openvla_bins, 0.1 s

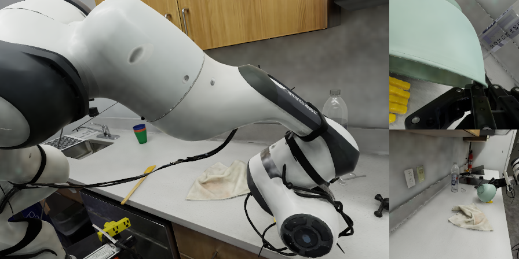R 324 142 634, 48 -4 88, 63 -68 -37, 6. Camera 506, -17 -93 -32

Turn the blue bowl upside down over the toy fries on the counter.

128 129 127 130 128 128 0
